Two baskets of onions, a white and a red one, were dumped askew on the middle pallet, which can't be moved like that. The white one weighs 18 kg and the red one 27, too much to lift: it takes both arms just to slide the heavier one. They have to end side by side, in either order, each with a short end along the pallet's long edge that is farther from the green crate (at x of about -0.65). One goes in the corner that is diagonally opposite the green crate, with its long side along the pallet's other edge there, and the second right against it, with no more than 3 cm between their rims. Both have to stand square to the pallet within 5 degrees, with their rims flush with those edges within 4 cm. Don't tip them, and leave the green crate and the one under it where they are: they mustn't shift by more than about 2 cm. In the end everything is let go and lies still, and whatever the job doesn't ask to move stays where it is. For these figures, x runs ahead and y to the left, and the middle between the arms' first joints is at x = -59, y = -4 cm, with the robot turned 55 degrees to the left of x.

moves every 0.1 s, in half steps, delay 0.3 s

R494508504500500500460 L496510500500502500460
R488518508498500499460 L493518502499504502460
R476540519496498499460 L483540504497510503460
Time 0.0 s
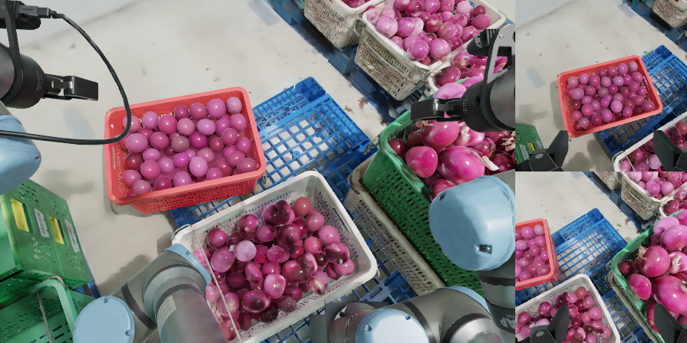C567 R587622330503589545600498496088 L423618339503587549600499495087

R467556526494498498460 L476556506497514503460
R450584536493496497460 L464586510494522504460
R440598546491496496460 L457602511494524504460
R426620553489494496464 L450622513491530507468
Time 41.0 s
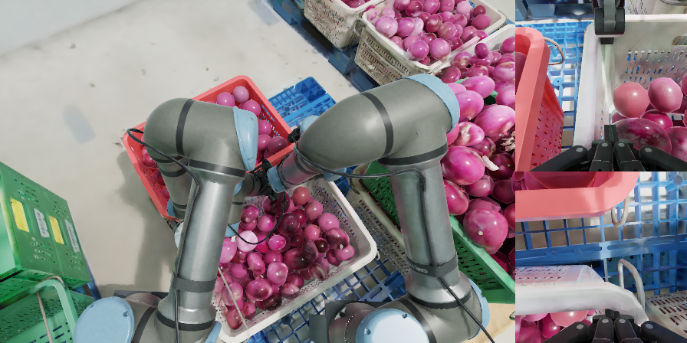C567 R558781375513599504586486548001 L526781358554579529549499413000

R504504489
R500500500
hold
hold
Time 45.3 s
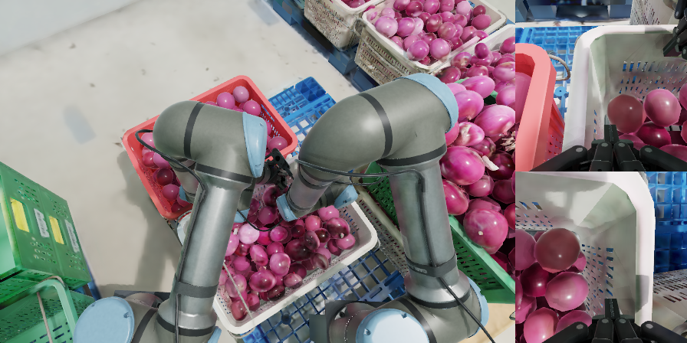C567 R571780362524596514582473551001 L534781367553579529550498413000

L501496503
hold
L501496503
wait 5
R472502539498500506500 L480498497504498500500
R445504577494502511500 L457496494506496500500
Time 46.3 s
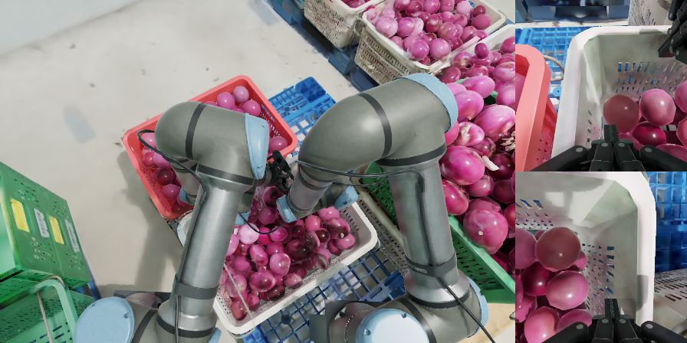C567 R570780362524596514582472551001 L535780366553579529550498413000

R428504610492502516500 L449496493
R435502608489502517500 L457502494
R459502581492502514500 L475504497
R476500553495500509500 L484502502
R493500523 L493502506
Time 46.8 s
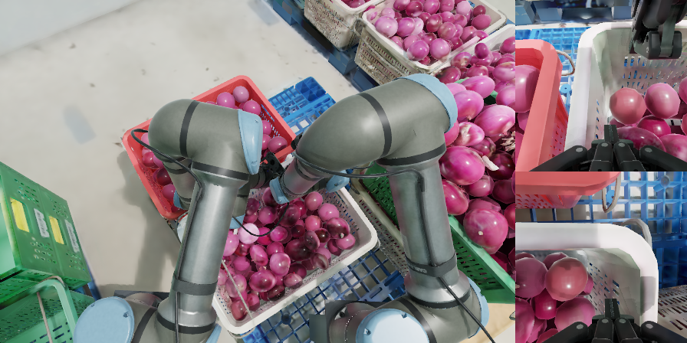C567 R560780378516598510584481551001 L528780366553579532552500414000

R497496518 L493500508
R499496513 L494498511
R496492516 L492494514
R494492517 L492496516
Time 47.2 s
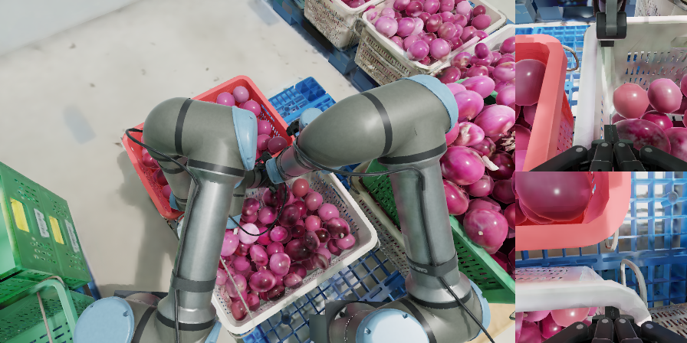C567 R556780385512599507585486551001 L526780366553579532551500414000

R490492520 L488496519502496501500
R490494522501498503500 L488496521
R500500500500500500500 L500500500500500500500
hold
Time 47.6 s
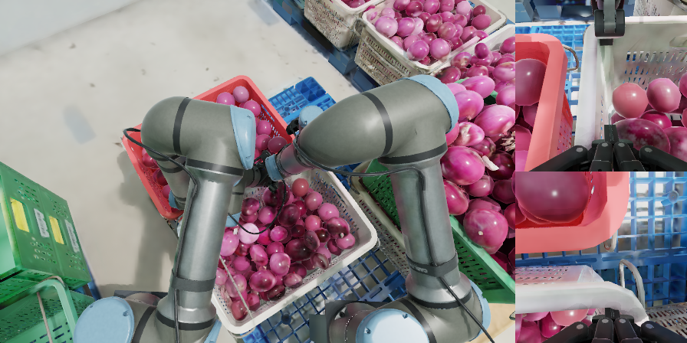C567 R557780385513599506585486552000 L525780366553579531551499414000

R510500480 L508500484
R507500488 L507500488
R505498491 L506500489
R499496504
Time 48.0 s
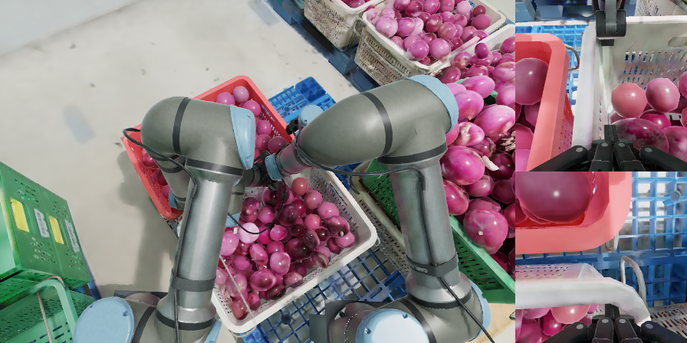C567 R556780385513599505584486552000 L525779367553579531552499414000

R499496502
hold
hold
hold
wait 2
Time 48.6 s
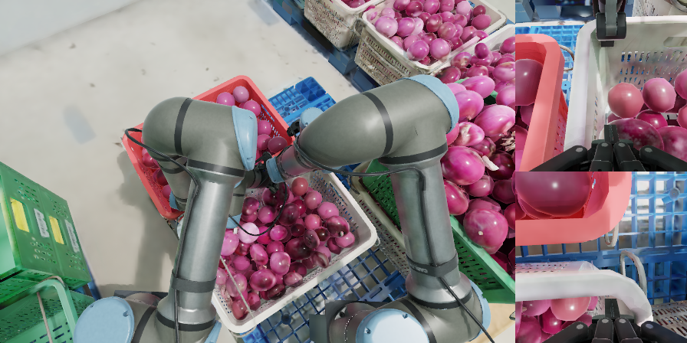C567 R557780384513599506585486552000 L526779365553579531551499414000

hold
R496500509 L494504504
R491500518503500503500 L489506511502498501500
R490500522 L489506513
R495502513 L494504511
R493498519498498499500 L492500514498498499500
R487492527500496500500 L488498519498496499500
R483492532 L486498520
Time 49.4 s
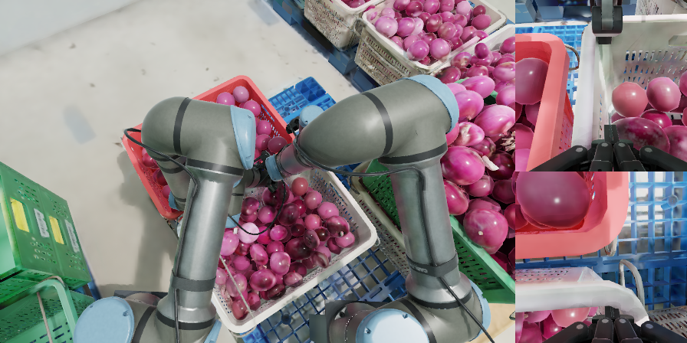C567 R556780387512599507585486551000 L525780367553579532552500414000

R500500500500500500500 L500500500500500500500
R500500500
R514502473 L509500486
R511502483 L505500491
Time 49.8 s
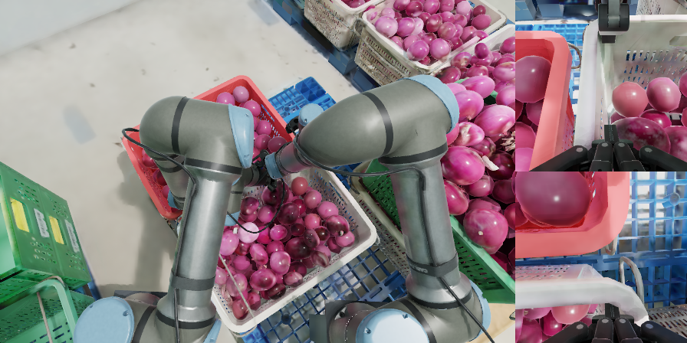C567 R555780388512599506584487552000 L524780368553579531552499415000

R507500494 L505500493
hold
hold
hold
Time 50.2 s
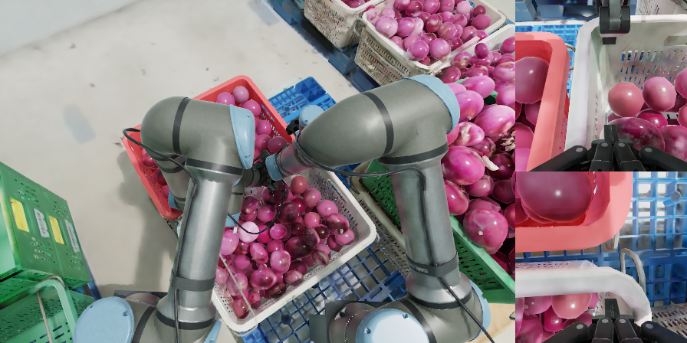C567 R556780385512599506584487553000 L525780367553579531552499415000

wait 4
R498488499 L498488499
R496478499 L497476497
R491448495 L488446493
R487428495 L482424491499500502500
R481406495500500500540 L463402484495498507540
R478402496502500501540 L448396478493498512540
R474404496502500501540 L425400473488498519540
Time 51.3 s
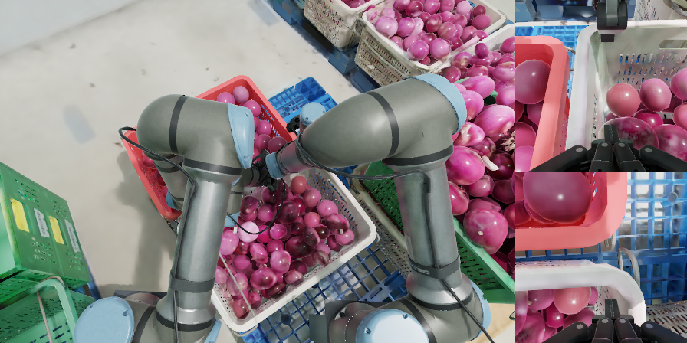C567 R556774385512599506584487552000 L524775365553579531552499415000

R472408500502500501540 L415406470487500523540
R471412502500500500540 L408412467486500525540
R473412503502498501540 L408412465488500525540
R475422503502498501537 L415420470489500524539
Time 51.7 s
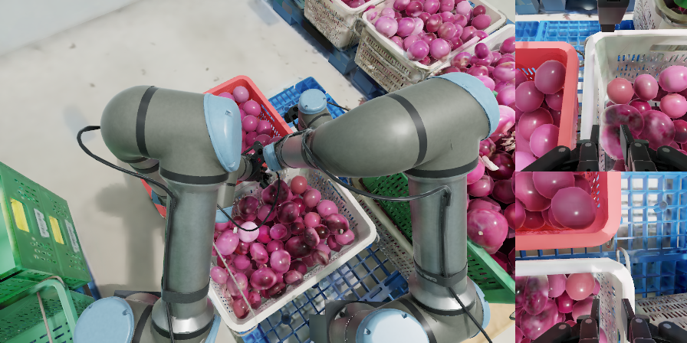C567 R552757385512599506584487552032 L514757361545585526553498415031

R478430502503498499525 L425428473488498521527
R483450500501500498513 L445448481492498514515
R487464501 L463464486495500509500
R493484502 L483484494
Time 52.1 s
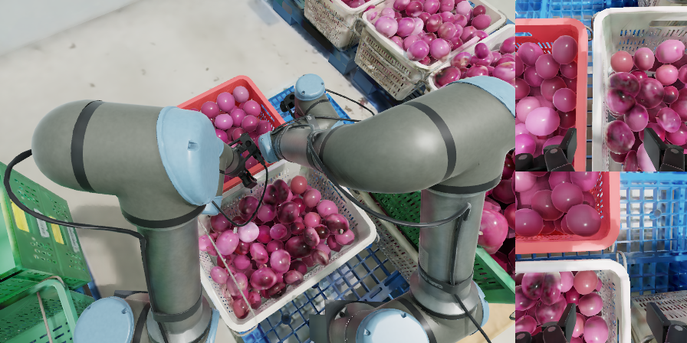C567 R548742385512599507584486553081 L498743355532593519553499415078

R496492500 L494492500
hold
hold
hold
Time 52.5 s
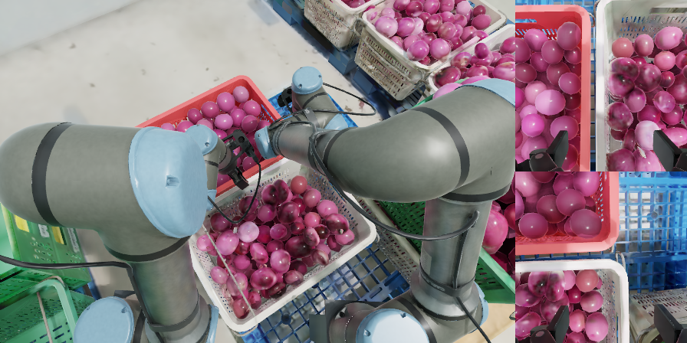C567 R546737385512599508584486553087 L491737352527595515553499415087

hold
hold
hold
hold
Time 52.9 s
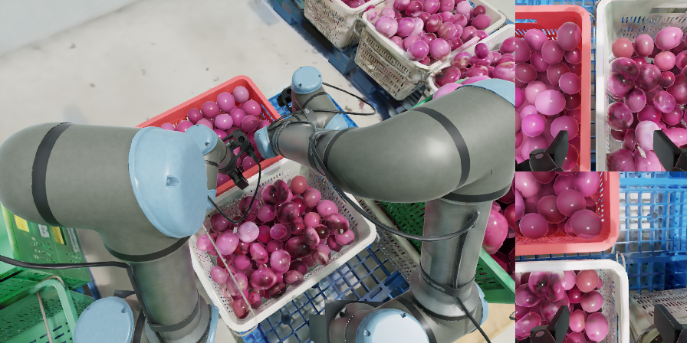C567 R546737385512599508584486553087 L491737352527595516553499415087

hold
hold
hold
hold
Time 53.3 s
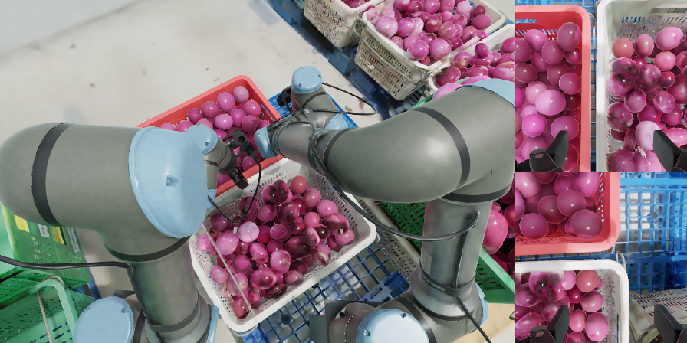C567 R546737385512599508584486553087 L491737352527595516553499415087

hold
hold
hold
hold
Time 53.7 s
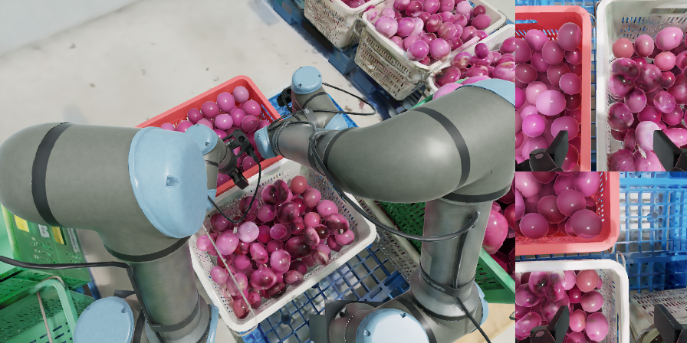C567 R546737385512599508584486553087 L491737353527595516553499415087

done
